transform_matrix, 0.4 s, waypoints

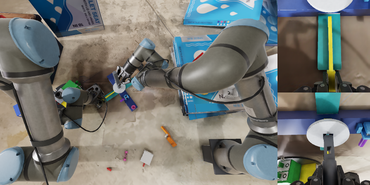R 424 125 129, -41 57 -71, -81 -58 1, 24. L 335 248 37, 19 -24 -95, -81 -59 -1, 13. Camera 75 7 945, 33 -1 -94, -1 -100 1
right matrix: 0.410 -0.813 -0.414 0.424 -0.578 -0.582 0.571 0.125 -0.705 0.005 -0.709 0.129; gripper: 0.024
left matrix: 0.560 -0.807 0.188 0.335 -0.772 -0.590 -0.236 0.248 0.301 -0.012 -0.953 0.037; gripper: 0.013

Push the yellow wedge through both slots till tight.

right matrix: 0.409 -0.814 -0.412 0.425 -0.578 -0.581 0.573 0.125 -0.706 0.004 -0.708 0.125; gripper: 0.000
left matrix: 0.561 -0.807 0.186 0.335 -0.772 -0.591 -0.236 0.248 0.300 -0.011 -0.954 0.037; gripper: 0.000
